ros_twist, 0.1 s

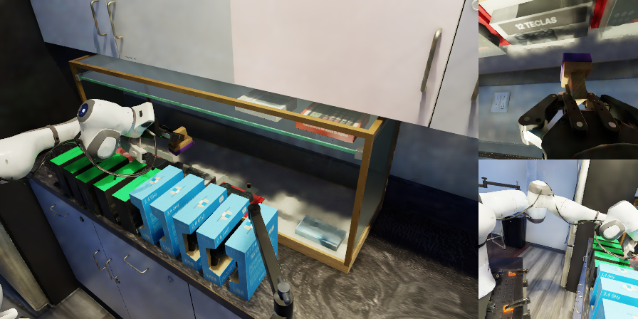R 785 -238 199, 59 -55 -59, 69 72 1, 23. Camera -252 -552 793, 83 8 -56, 6 -100 -6

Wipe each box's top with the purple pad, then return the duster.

twist: {linear: {x: 0.106, y: -0.006, z: -0.044}, angular: {x: 0.05, y: 0.06, z: 0.28}}
gripper: {position: 0.000}
